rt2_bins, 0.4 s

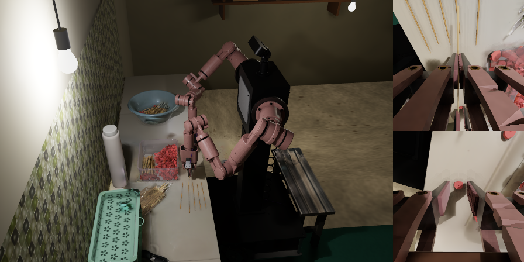R 299 -60 25, 0 1 -100, 95 31 1, 26. L 334 164 57, -3 -14 -99, 98 -21 0, 2. Camera 444 1559 1282, -8 -82 -56, -99 10 0

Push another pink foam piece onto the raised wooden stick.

0 128 128 123 128 128 128 170 128 128 128 128 128 128 255
